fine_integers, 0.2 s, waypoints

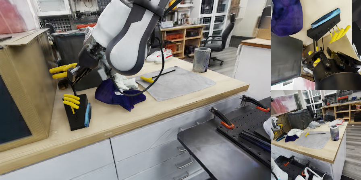R 459 588 161, 45 56 -70, -73 68 7, 26. Camera -104 561 374, 82 -33 -47, -40 -91 -6
45944,58816,16147,-9288,22128,4776,2568

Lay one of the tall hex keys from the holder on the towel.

46454,59029,15803,-9236,22073,4737,2569
